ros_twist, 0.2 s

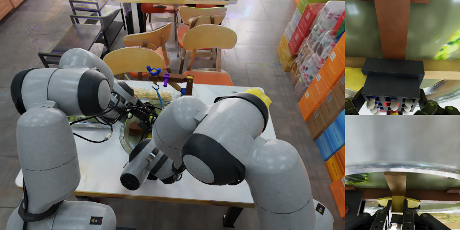R 443 133 28, 79 -8 -60, 9 100 -2, 21. L 556 132 36, -4 -62 -78, 100 -8 2, 85. Camera -120 -2 952, 63 5 -78, 8 -100 0

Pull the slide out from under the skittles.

right_twist: {linear: {x: -0.001, y: 0.000, z: -0.001}, angular: {x: 0.03, y: -0.01, z: 0.00}}
right_gripper: {position: 0.000}
left_twist: {linear: {x: 0.001, y: -0.001, z: 0.002}, angular: {x: 0.00, y: 0.00, z: 0.00}}
left_gripper: {position: 0.086}
